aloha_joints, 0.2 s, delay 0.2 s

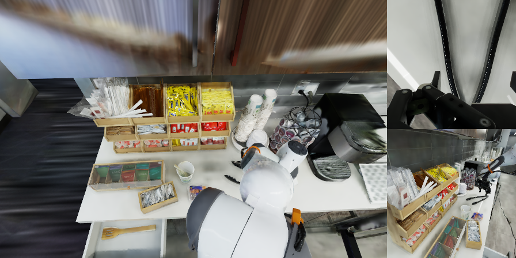R joints -17 29 -21 -111 16 138 74, 502 -371 64, 1 1 -100, 86 -52 0, 88. Camera 160 -2 943, 61 0 -79, 1 -100 1
[-0.291, 0.498, -0.367, -1.932, 0.278, 2.414, 1.283, 1.00]

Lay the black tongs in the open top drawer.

[-0.278, 0.498, -0.378, -1.927, 0.266, 2.405, 1.300, 1.00]
